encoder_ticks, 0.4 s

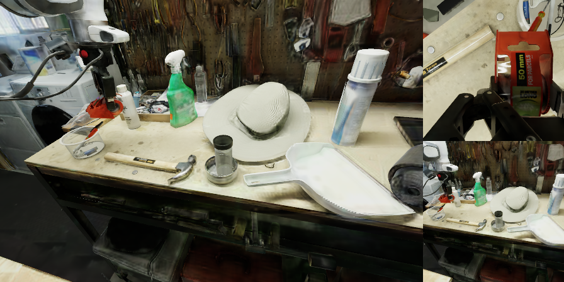R joints -3 2 -11 -121 4 117 18, 508 -112 160, -10 9 -99, 57 82 1, 56. Camera 67 -585 379, 78 27 -56, 28 -96 -7
2016,2066,1920,675,2092,3380,2254,56

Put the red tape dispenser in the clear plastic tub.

2036,1999,1942,612,2113,3327,2345,16
